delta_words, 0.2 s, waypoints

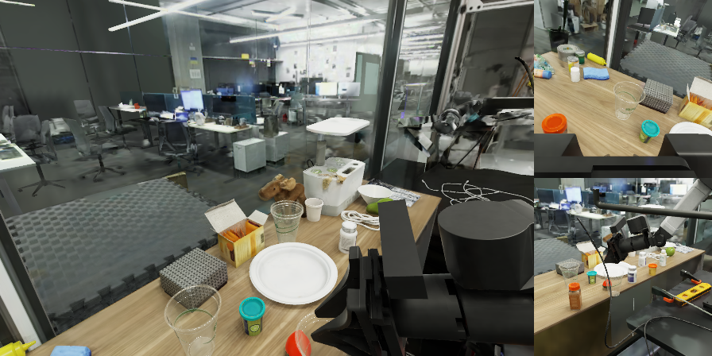R 63 292 235, -88 33 34, 29 -19 94, 28. Camera 472, -1 36 93, 100 2 0

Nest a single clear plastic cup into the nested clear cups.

R right 6 down 29 near 8 tipaway 1 ccw 1 tipright 3 open 1
